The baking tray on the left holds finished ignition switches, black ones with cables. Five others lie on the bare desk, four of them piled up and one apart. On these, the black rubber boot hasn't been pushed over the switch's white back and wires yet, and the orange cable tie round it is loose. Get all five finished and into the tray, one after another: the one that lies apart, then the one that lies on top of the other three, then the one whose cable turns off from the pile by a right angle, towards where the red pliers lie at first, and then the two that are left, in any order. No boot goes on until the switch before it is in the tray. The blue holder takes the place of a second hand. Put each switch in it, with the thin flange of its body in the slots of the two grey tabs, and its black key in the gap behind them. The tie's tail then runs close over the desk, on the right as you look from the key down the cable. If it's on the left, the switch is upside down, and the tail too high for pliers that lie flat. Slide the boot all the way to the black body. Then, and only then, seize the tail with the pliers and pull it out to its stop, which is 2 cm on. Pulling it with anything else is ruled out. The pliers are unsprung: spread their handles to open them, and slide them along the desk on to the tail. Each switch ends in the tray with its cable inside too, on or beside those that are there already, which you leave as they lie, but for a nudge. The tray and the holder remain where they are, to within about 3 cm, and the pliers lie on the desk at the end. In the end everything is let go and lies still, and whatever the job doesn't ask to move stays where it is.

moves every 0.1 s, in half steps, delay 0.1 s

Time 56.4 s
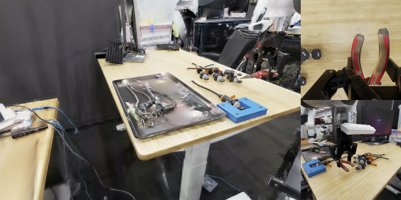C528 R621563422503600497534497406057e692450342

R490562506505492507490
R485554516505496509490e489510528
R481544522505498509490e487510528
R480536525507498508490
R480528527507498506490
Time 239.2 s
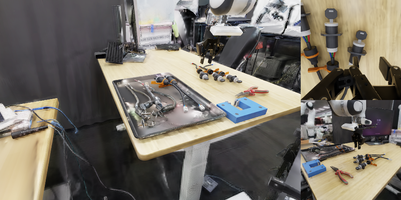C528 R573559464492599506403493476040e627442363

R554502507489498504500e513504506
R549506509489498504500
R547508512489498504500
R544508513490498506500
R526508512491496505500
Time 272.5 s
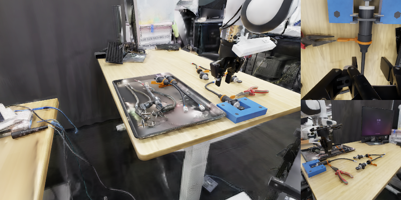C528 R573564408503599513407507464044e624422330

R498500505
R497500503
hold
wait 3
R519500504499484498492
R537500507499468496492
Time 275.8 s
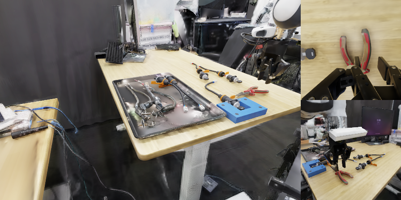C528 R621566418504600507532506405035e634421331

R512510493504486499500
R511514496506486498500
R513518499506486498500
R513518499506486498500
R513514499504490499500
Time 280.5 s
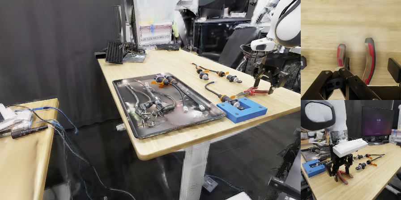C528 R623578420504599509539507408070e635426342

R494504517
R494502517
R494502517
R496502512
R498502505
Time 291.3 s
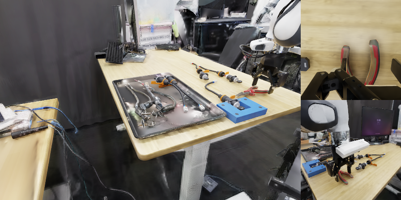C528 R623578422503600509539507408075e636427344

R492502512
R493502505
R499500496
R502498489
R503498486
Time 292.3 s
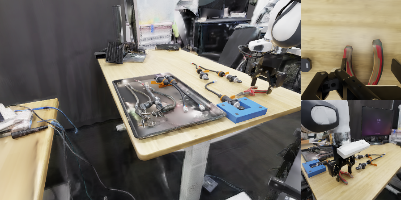C528 R622579422503600509539507408075e636427345

R510484470
R510482475
R509484477
R508486482
R507486485
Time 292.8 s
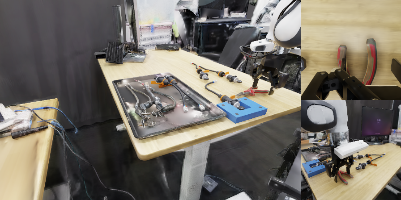C528 R623579420503600508539506408075e636426343

R505486485
R505486485
R506488487
R505490490
R502494495
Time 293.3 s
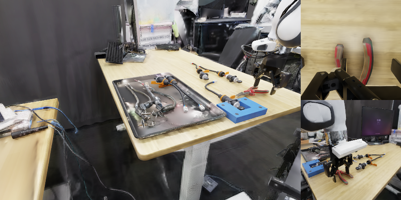C528 R624578418504600509539507408075e636425341

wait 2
R499504503
R499504503
R499504503
R499504503
R499504503
R499504503
R499504503
R499504503
R499504503
R499504503
R500504504
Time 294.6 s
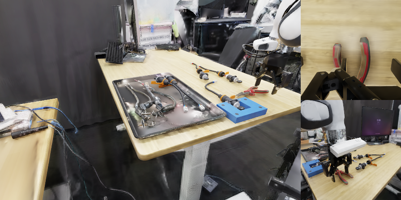C528 R624577417504599510538507408075e636425340

R500502504
R500500504
R500500504
R500484500500500500461
R500468496500500500461
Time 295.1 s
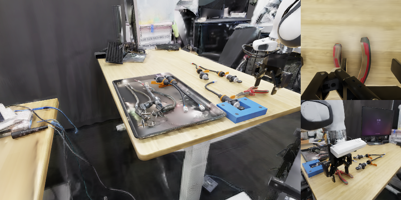C528 R624577418504599510538508408073e636425340

R498452490500500500465
R498438484497500499474
R498446484497498499484
R499458485496498500493
R502474482
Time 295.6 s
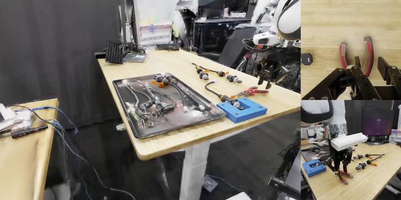C528 R623572420504599511537509407035e636423337

R503484480496496500500
R503490480496496500500
R501490480496496500500
R501490480496496500500
R501490480496496500500
R502490482
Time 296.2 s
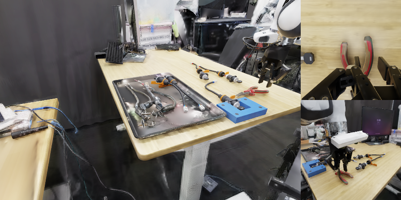C528 R623570419504599511537509408036e636423335

R501490485
R500492489
R500496494
hold
hold
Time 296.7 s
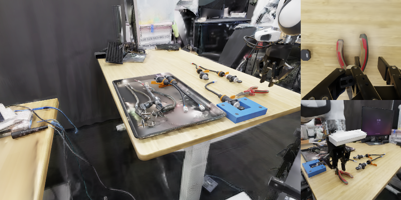C528 R623569417504599510538507408036e635422332

hold
R501502504
R500502504
R500502504
R499502503
R499502503
R499502503
R499502503
R499502503
R499502503
R499502503
R499502503
R499502503
R499502503
R500502504
R500502504
R500502504
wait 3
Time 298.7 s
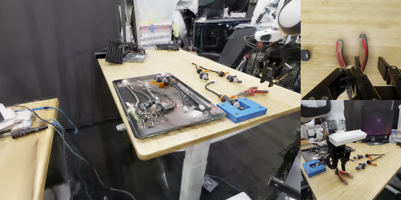C528 R623569417504599509538507408036e635422333

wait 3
R500506500496498501500
R501512502494498502500
R501512502494498502500
R501514502492500501500
R501516502490500502500
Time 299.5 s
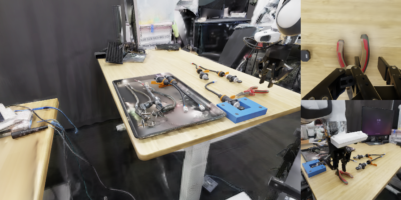C528 R623570418503600508539507408036e636422334

R501514502490500502500
R501514502489500504500
R501516502489500504500
R500514500491500504500
R497514499492500501500
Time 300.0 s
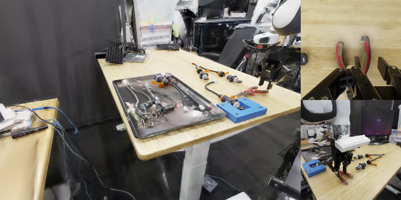C528 R624573418501600504538503408036e636424338

R497516497494500500500
R497518497
R499520496
R499520498
R500520500
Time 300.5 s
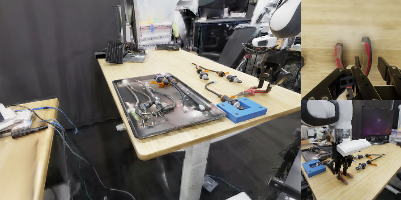C528 R624576418500600501538501408036e637425341

R501520502
R501520504500498500500
R502520506
R502514506
R504510505
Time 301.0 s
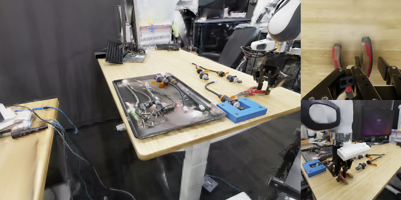C528 R623579418499600499538499408036e637427344

R504504505
R506502504
R504504509501498497539
R501506513501498497539
R499508515501500497536
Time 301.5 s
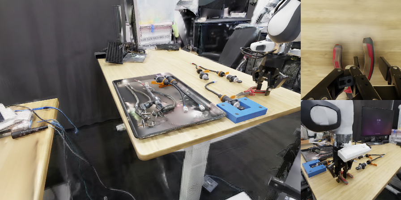C528 R623580418499600499539499408043e637428345

R498510516501500497527
R496510517501502497518
R496508517501502497509
R495506519
R493506520
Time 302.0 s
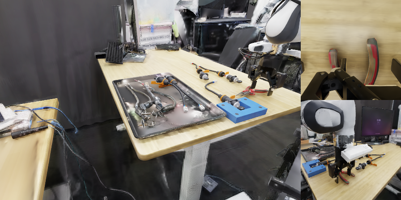C528 R622581421499600499540500408075e637429347

R492504518
R494504511
R493504505
R498500494
R499498487
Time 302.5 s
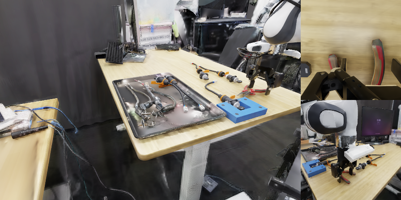C528 R622582424499600500540501409075e638430349

R501496485
R503494480
R505492474
R508492471
R509488469
R511484466
R513482467
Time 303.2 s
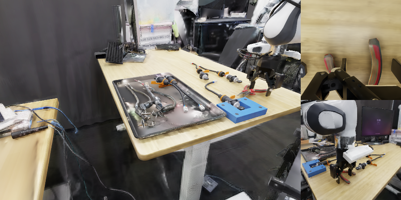C528 R622583422499600499540500409075e638430349

R511482472
R510484477
R507484480
R506486483
R505488485
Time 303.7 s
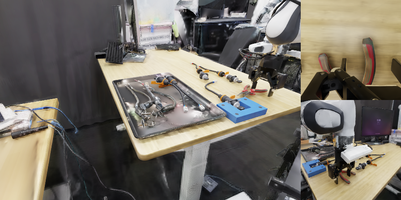C528 R623582420499600499540499408075e638429347

R505488485
R506488487
R505490490
R502494495
hold
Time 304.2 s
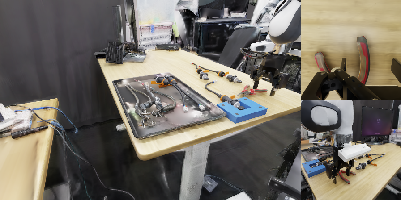C528 R624580418500600500539500408075e637428345

hold
R499504503
R499504503
R499504503
R499504503
R499504503
R499504503
R499504503
R499504503
R497504503
R497504503
R499502503
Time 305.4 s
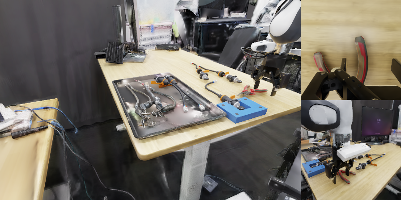C528 R624580418501600500539500408075e637427344

R499502503
R500500504
R500500504
R500500504
hold
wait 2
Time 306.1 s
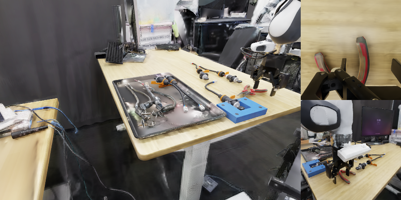C528 R624580418500600500539500408075e637427345

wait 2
R499498498498500501460
R499498498498500501460
R499498498498500501460
R499500498498500501460
R499500498498500501460
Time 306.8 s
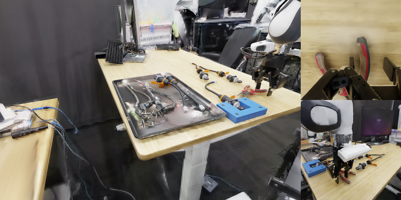C528 R624580419500600500539500408048e637427345

R499500496498500501460
R499500498498500501467
R499500496498500501476
R499500498498500501481
R499500498500500500481
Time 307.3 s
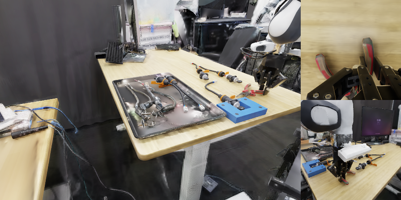C528 R624580418500600500539500408019e637428345

R499500498501500502482
hold
hold
hold
hold
